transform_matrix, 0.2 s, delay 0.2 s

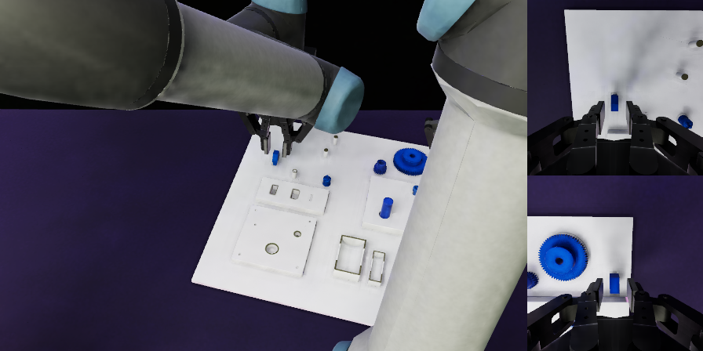R 507 -327 52, 0 0 -100, -27 -96 0, 28. L 558 -30 51, 0 0 -100, -26 -97 0, 25. Camera -115 -3 713, 67 0 -74, -1 -100 0
right matrix: 0.963 -0.268 0.004 0.507 -0.268 -0.963 -0.001 -0.327 0.004 0.000 -1.000 0.052; gripper: 0.028
left matrix: 0.966 -0.259 -0.003 0.558 -0.259 -0.966 -0.002 -0.030 -0.003 0.003 -1.000 0.051; gripper: 0.025

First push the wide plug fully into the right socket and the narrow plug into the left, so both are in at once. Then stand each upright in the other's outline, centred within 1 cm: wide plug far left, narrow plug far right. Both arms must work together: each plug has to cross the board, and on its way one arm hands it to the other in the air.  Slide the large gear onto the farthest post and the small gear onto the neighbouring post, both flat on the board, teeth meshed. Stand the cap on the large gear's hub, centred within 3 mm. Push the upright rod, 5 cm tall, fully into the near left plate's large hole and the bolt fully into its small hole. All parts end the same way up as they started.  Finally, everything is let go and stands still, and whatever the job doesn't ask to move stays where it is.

right matrix: 0.966 -0.258 0.000 0.507 -0.258 -0.966 0.006 -0.327 -0.001 -0.005 -1.000 0.040; gripper: 0.029
left matrix: 0.967 -0.257 -0.002 0.559 -0.257 -0.967 -0.005 -0.029 0.000 0.005 -1.000 0.039
